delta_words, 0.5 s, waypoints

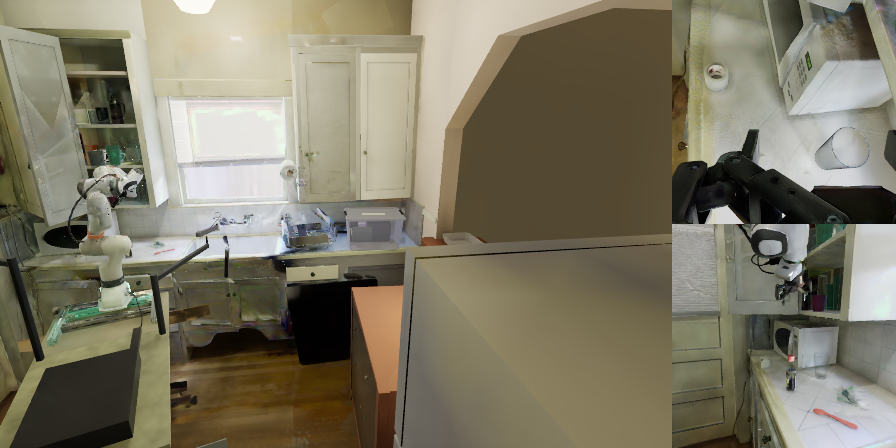R -1571 661 2497, -68 72 17, 0 -23 97, 90. Camera 1061, 0 31 95, 100 0 0

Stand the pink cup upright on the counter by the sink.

R left 46 up 38 away 88 tipnear 5 cw 36 tipleft 18
